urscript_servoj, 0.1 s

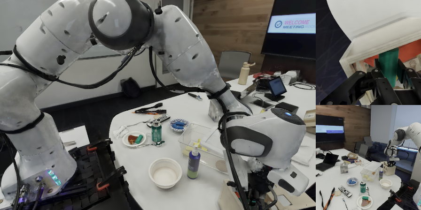R joints -19 54 -19 -92 23 141 -8, 541 -403 121, -3 0 -100, 67 74 -2, 28. Camera 136 -516 652, 45 77 -46, 86 -51 -2
servoj([-0.3400, 0.9484, -0.3391, -1.5975, 0.3959, 2.4556, -0.1463])
rq_move(173)

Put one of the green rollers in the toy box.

servoj([-0.3591, 0.9633, -0.3215, -1.5881, 0.4202, 2.4894, -0.1627])
rq_move(137)
